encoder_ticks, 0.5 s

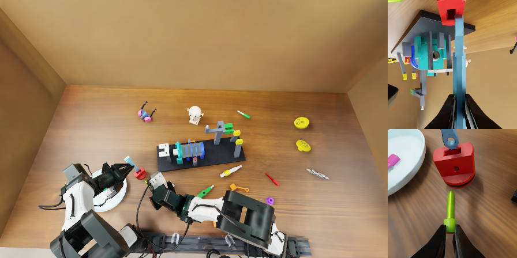R joints 70 119 58 25 11 25, 199 220 35, 43 68 -59, 70 -67 -26, 11. L joints 47 80 40 -45 61 -93, 259 297 133, 66 -59 -47, 68 73 5, 11. Camera 12 40 895, 49 1 -87, 3 -100 0
2847,3398,2704,2333,2174,2336,11,2578,2953,2505,1539,2741,995,11

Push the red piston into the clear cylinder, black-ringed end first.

2847,3398,2704,2333,2174,2336,0,2550,2969,2541,1488,2700,998,0
